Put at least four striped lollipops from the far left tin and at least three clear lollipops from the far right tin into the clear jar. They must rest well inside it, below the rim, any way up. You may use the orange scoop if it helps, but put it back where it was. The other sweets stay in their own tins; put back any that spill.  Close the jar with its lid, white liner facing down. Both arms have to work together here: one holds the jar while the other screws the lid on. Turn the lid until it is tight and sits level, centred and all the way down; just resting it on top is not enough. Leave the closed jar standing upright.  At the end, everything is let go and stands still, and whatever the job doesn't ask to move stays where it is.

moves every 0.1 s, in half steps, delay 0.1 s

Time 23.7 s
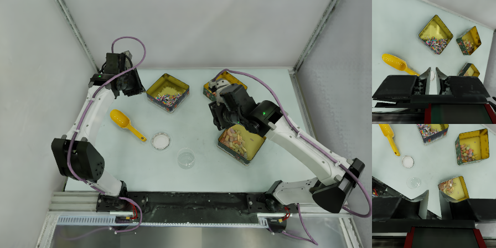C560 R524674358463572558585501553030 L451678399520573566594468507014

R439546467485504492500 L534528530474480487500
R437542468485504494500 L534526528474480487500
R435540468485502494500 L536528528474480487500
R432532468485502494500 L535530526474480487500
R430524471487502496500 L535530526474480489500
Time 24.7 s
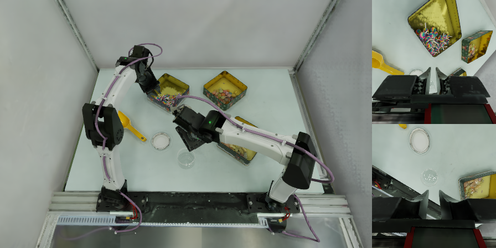C560 R500696344471588538582502557030 L464697411518590539586467538014

R444534471488500500500 L544536515470484486500
R451534478490500501500 L544538511472486487500
R456528485495502505500 L537532505476488489500
R457522491497502508500 L535522508483490490500
R459516495499502508500 L529514504487492492500
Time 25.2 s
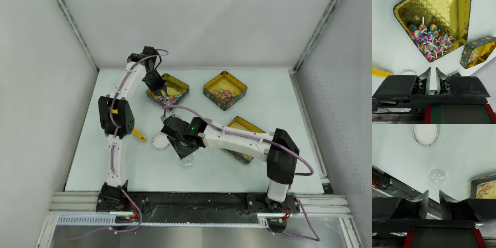C560 R493706340476592531581502558030 L470708416520595525581470550014

R467518496501500508500 L525510503491494493500
R473520497 L523504503495496495500
R477520497 L521502503497496494500
R483524494 L521502505
R485526494 L521502507
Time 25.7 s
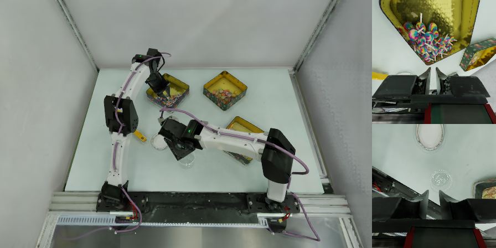C560 R490709340473591531581504558030 L472713416520596521580472553014

R487526494 L519504510
R485524496 L520504512
R487520496 L518498512503498496500
R489514495 L518494512503498496500
R489510495 L515490510503498496500
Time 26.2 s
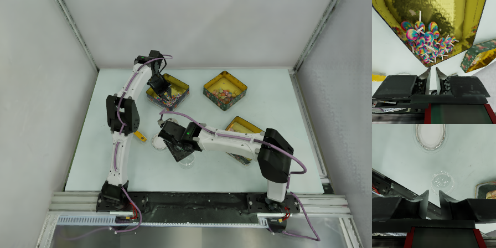C560 R489713340473591531581504558030 L474716416520596519579473554014

R491506493 L513488510505498495500
R491506493 L511486511503498496500
R491506493 L511486511503498496500
R493506495 L511488507
R496506499 L508494499
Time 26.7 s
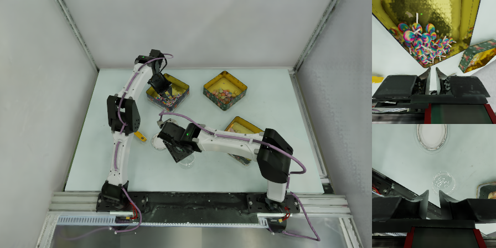C560 R488713339473591531581505558030 L475715418521595521579471554014

L503500494
L501500496
L498500496
L498500496
hold
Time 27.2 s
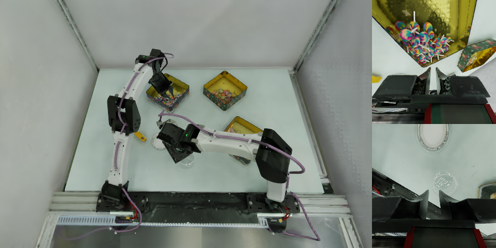C560 R488713339472591531581505558030 L476714418522595521578470554014

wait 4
R498514498497502494500 L500518500498502500500
R496526497497502492500 L504532498494502501500
R493530495497500490500 L503540496492502503500
R491526495497500492500 L506546497492502503500
R490514497497500494500 L506542499494502503500
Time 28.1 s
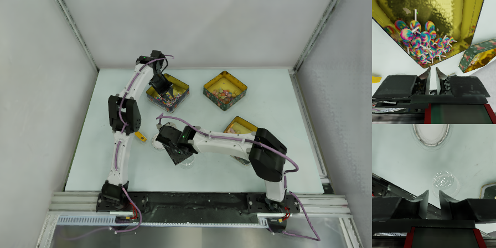C560 R488719338477593529582502558030 L476717417521596518579472555014

R488506501 L508532501
R488500503 L508522501498502500500
R486494504500500500500 L506522503
R486494504 L506526503
R486498504500500500500 L509528505498502500500
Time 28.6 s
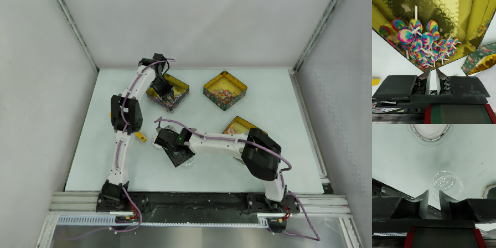C560 R488724338481595527582500558030 L476722417521597515579475556014

R486500504500500498500 L509528507
R486498504 L509526507
R484490504 L509516505
R486482504 L507504507
R486478504 L507498507
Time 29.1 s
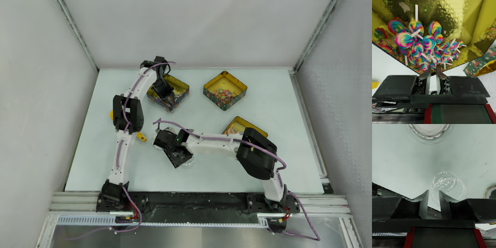C560 R488727337484595526582498558030 L477726417520597513579476556014

R486478504 L507498507
R486480504 L507498507
R488482501 L507498507
R496490499 L505498505
R504496498 L502500504
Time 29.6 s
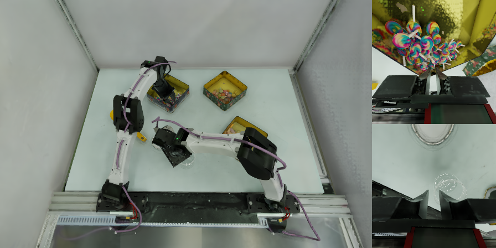C560 R486724338481594527581500558030 L477726417521597514579475555014

R506500499
R506500501
hold
hold
hold
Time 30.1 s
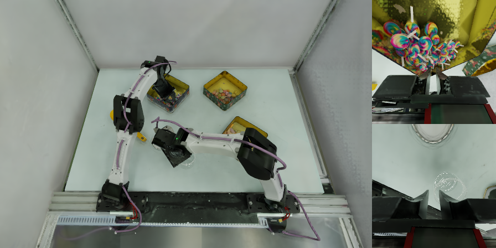C560 R487724338482595526581499558030 L478726418521597514579475555014

R500500502500500500470 L498500500498500502487
R500500502500500500470 L498500500498500502486
R500500502500500500480 L498500498498500502493
L497506488
L496506486
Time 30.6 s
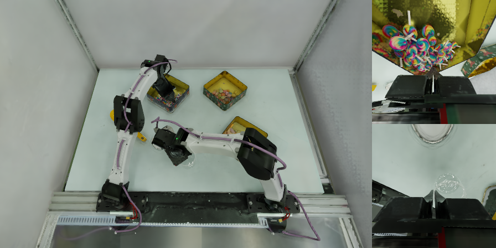C560 R487724338482595526582499558004 L478725419521596516579473555000

L497506488
L497506490
L497506492
L497506494
L496504499
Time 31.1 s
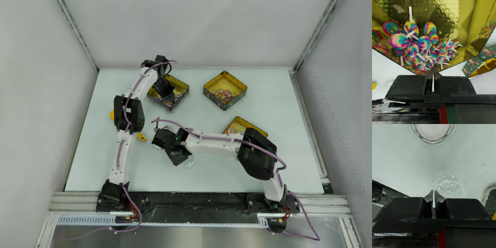C560 R487724338482595526582499558004 L478726418521597514580475555000

R500478504500502500496 L498488500502500500500
R503458508 L499474504506500499500
R518458532500512500496 L500456504510500497500
R535466554500520500496 L500440504514500496500
R556482576500528500496 L500420504518500496500
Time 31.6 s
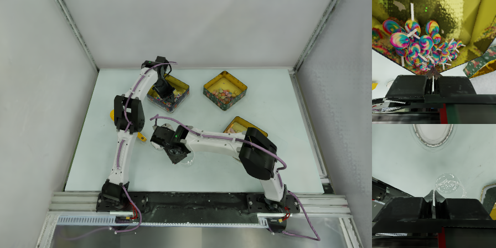C560 R486721339482595527582499557004 L478726417520597513580476555000

R561486583500532500496 L501402508521500493500
R544484559502522502496 L502408514521500493500
R541486553502522502496 L504426514517500494500
R541486555502522502496 L501448510514500496500
R534486544502518502496 L501460510510500497500
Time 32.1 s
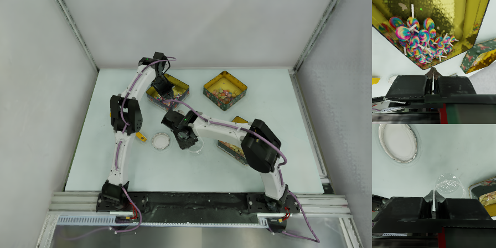C560 R496721354488595529591498542004 L477719417521596517579473554000

R539488552502522502496 L501460510512500497500
R535488550502520502496 L501460510512500497500
R530488549502520502496 L501460510512500497500
R521490538502516502496 L501462510510500497500
R516500530500512502496 L501468510510500497500
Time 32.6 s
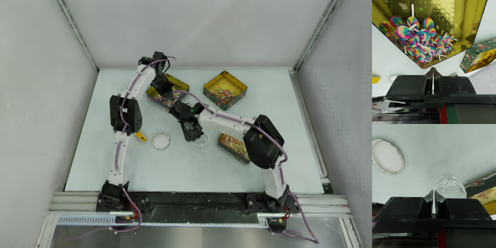C560 R502720364491595531595499530004 L477716417522596519579471554000

R515510520500510500496 L501480508506500497500
R512516519500508500496 L501490508
R510516515500508500496 L501498506
R505522511500506500496 L501498506
R503526508 L502502504
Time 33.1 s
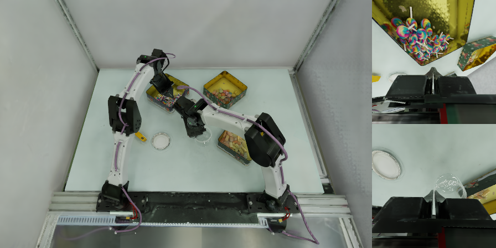C560 R504720367492595531596499527004 L478713417522595521579470553000

R501530506 L502502504
R502534504 L502504502
R504536501 L500508500
R508532499 L502510498
R506528501 L502510498
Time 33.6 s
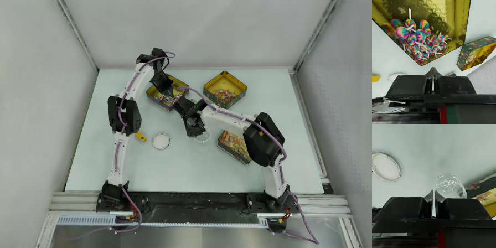C560 R504722367492594532596500527004 L478712418523595522579469553000

R506522499 L502510498
R508522499 L500510498
R508522499 L500510498
R508522499 L500510498
R508518499 L500508498
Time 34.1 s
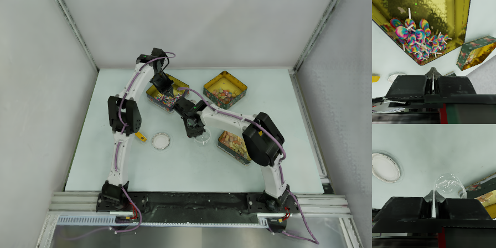C560 R504723367492594532596499526004 L478712418523595522579468553000

R504512501 L500508498
R502504502 L500508498
L500508498
L500508498
L500508498
L500508498
L500508498
L500508498
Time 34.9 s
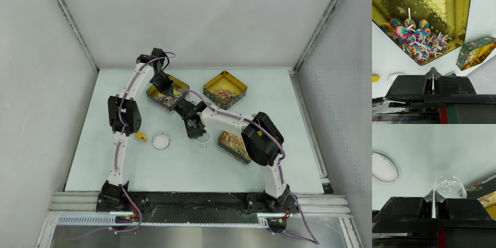C560 R504724367493595531597499525004 L478713418523595522579468553000

L500506498
L500502498
L500502498
L498502500
R500502502500500500526 L496500500498492500514
R500502502500500500526 L494498501496484499514
R500472500505500505523 L492496503494472499513
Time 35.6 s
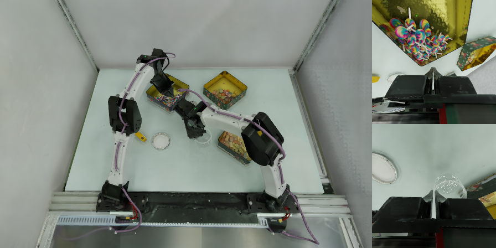C560 R505725368493595532597499525028 L478714418523595521578469554013

R500438498509500511500 L490492503492462497500
R503410506514498516500 L489486505492458497500
R504380516521494524500 L484486504492456499500
R502380520521494524500 L482482504494462499500
R515406540518486518500 L478482503492462501500
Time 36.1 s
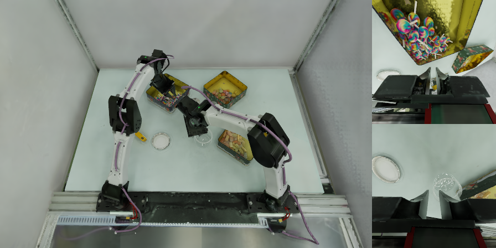C560 R506715370487592538597504523030 L479714418522596520566470569014

R525440555513478510500 L478476505494462501500
R531462567511474507500 L476474505494462501500
R530464575511470507500 L476472505494462501500
R522466578513464506500 L476470505494462499500
R512466579513462506500 L477468507496462500500
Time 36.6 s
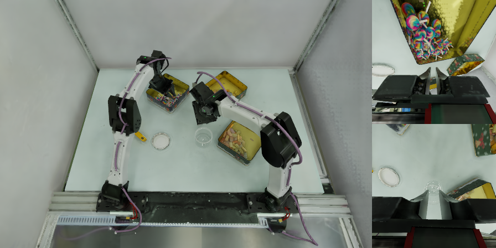C560 R516711382483589542596504529030 L478715418519597518552475581014

R509466586515460506500 L477466509496460500500
R507466590515460506500 L477464509498460500500
R509466588515460506500 L477462509498462500500
R509466588515460506500 L475464509498462500500
R511466587515460506500 L473462507496460500500
